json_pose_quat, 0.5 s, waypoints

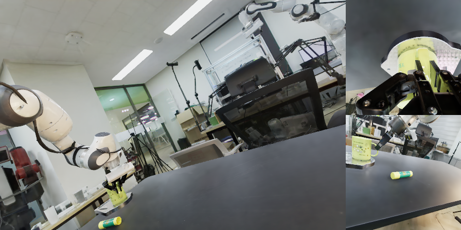R 666 430 72, 13 50 -86, -96 28 1, 17. Camera 179 -490 261, 80 60 5, 55 -71 -44
{"arm": {"position": [0.666, 0.430, 0.072], "rotation": [0.208, -0.577, 0.773, 0.165], "gripper": 0.017}}

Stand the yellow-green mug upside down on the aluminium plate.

{"arm": {"position": [0.661, 0.433, 0.068], "rotation": [0.212, -0.584, 0.766, 0.166], "gripper": 0.000}}
